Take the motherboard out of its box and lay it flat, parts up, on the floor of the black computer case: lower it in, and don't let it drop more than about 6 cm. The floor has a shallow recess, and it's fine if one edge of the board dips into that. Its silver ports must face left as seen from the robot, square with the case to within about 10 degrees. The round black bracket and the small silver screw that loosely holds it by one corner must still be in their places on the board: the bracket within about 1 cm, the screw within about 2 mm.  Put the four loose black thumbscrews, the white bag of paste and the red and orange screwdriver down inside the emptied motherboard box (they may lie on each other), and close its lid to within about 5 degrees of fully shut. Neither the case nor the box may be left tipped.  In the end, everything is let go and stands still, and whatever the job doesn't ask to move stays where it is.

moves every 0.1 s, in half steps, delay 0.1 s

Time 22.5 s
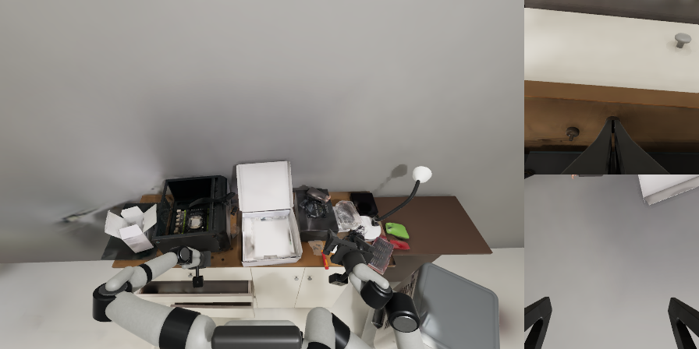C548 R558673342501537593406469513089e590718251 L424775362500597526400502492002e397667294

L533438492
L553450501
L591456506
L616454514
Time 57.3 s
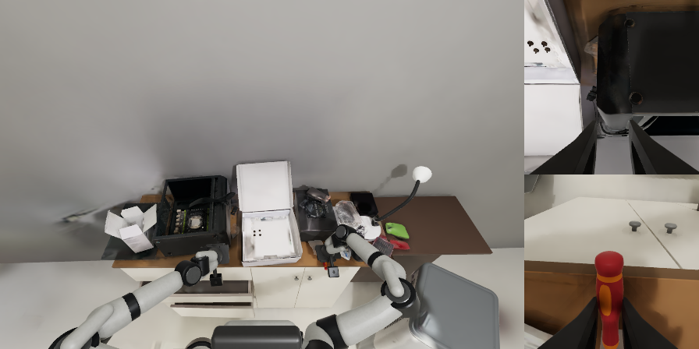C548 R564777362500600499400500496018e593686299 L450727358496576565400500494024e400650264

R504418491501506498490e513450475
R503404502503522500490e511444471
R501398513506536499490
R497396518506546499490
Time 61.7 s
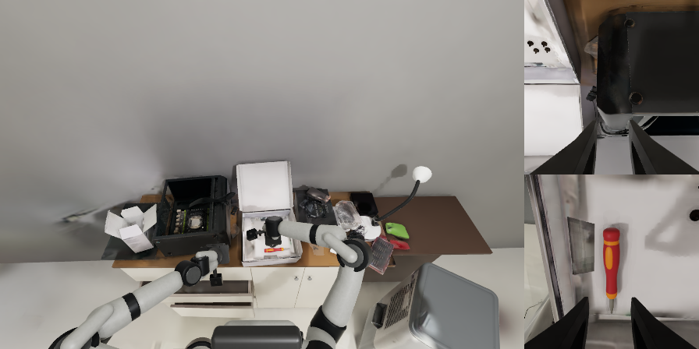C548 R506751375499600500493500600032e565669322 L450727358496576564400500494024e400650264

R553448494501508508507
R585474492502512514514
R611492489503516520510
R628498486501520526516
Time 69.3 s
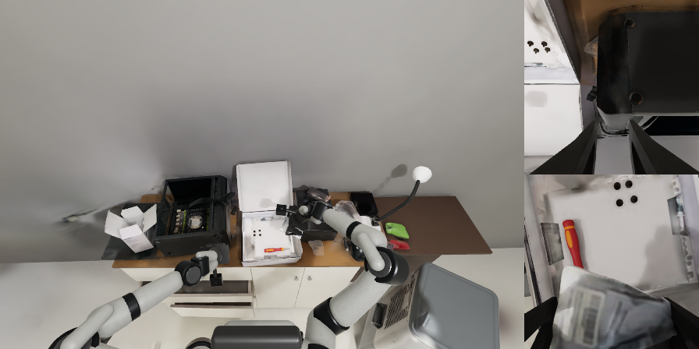C548 R515741390454588506513500599079e573659314 L450727358496576564400500494024e400650264

R423544528498494499500e459552554
R457576519
R473596513
R481612506
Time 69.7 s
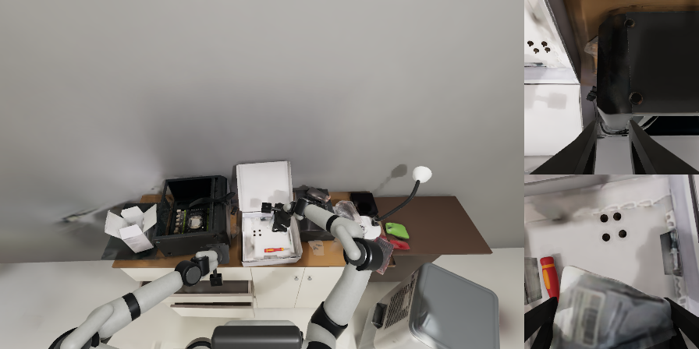C548 R505753396454589505511500599078e565668323 L450727358496576564400500494024e400650264

R490622507e485586531
R499600502e493576520
R493572495
R487532501
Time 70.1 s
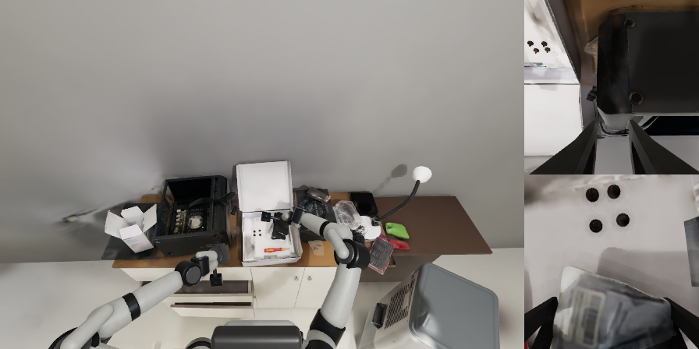C548 R505772397455589503511502599078e563680328 L450727358496576564400500494024e400650264

R493520503
R496512499
R492506497
R494500501
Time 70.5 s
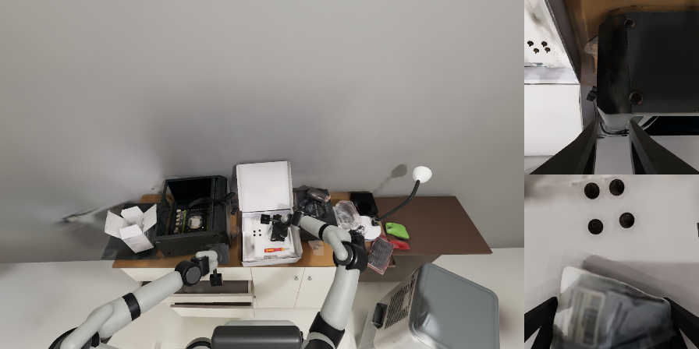C548 R504774397454589504511501599078e563684328 L450727358496576564400500494024e400650264

R496500502
R496502499
R495502497
hold
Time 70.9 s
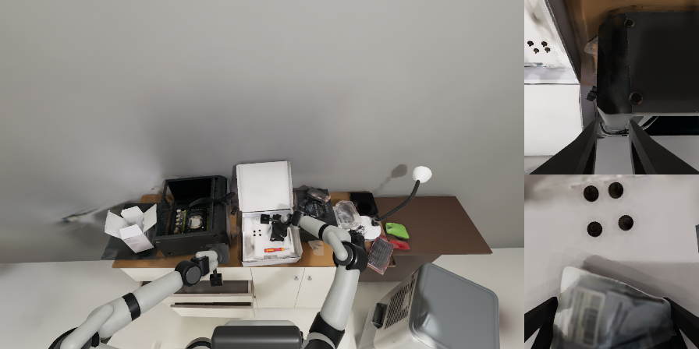C548 R504774397454589504511501599078e563685328 L450727358496576564400500494024e400650264

hold
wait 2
R500500500500498500514
R500500500500498500513
R498500499500500500508
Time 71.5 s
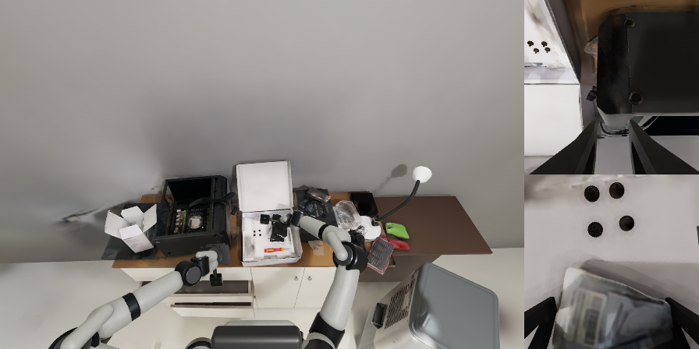C548 R504774397454589504510501599085e563685328 L450727358496576564400500494024e400650264

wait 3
R500484500
R500470500
R500430503
R504394505
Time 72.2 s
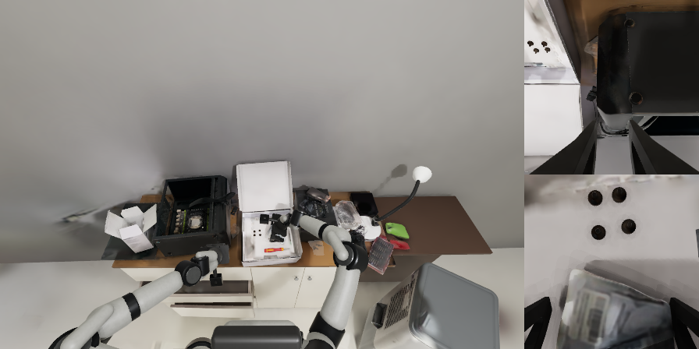C548 R504771397455589504510501599089e564682327 L450727358496576564400500494024e400650264

R513376502
R524376497
R549398483 L502496514e512486514
R563414474 L505490531e515482528
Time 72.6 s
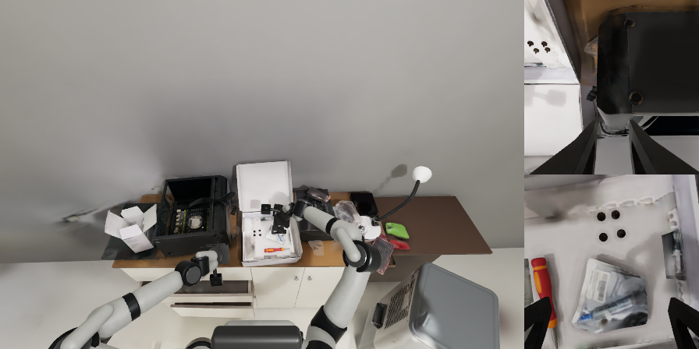C548 R507747396454589504510500600089e570671320 L450727358496577564400500493024e400649267

R592434465 L515474568506502499500
R614452458 L524466594508504496500
R623458453 L526468615508504496500
R621456451 L528474619503504495500
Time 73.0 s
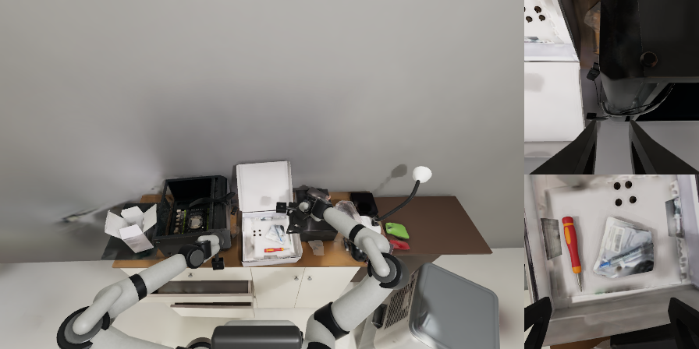C548 R525738388455589504510500600089e582667308 L451720373496573568400501494024e403646276

R618454452 L531472621505506493500
R615456452 L531472618505506496500
R614458451 L532476617505506496500
R612458450 L535474619503508495500
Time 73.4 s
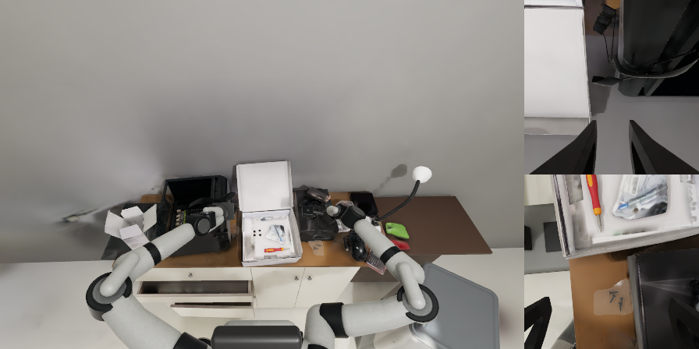C548 R553730377456590504510501600089e596677289 L456710403500568573400504495024e410648296

R603460453 L534476620503508495500
R592466458 L533476622505506496500
R565478471 L534488610505506496500
R544492480 L535496599502506497500
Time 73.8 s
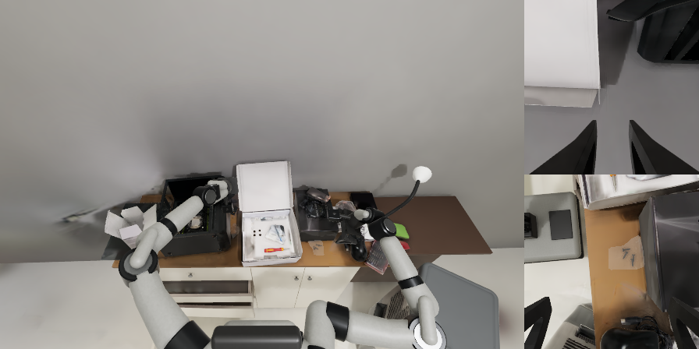C548 R572722369455589506511499599089e601693278 L459701428503564577400507498024e421653313

R518502486 L528526584
R505498493 L523548578500504497500
L523560551
L519556528
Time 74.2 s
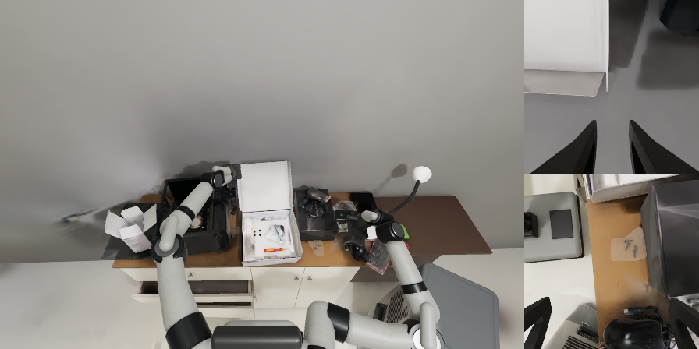C548 R574723368454589505511500599089e601697276 L461706444504563578400508499024e432660324

L513528512
L510510503
L506504499
L506504499
